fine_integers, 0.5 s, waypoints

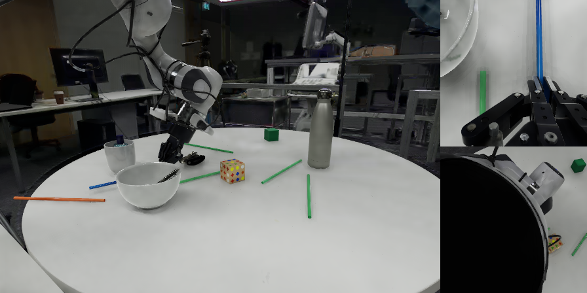R 535 72 23, -53 21 -83, 37 93 0, 8. Camera 54 -564 326, 74 61 -28, 63 -78 -2
53540,7171,2277,-4736,-25036,-1455,803

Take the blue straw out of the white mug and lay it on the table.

53749,7168,362,-4708,-25088,-1495,800
